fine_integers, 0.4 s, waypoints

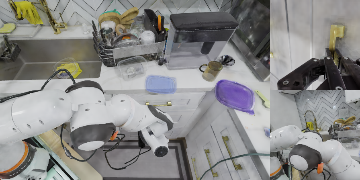R 583 -283 -374, 58 47 -66, 52 41 75, 10. Camera 163 -448 569, 49 36 -79, 59 -81 0
58253,-28337,-37387,11200,23251,10533,1048

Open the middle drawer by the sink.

54756,-31480,-37378,11244,23297,10418,0
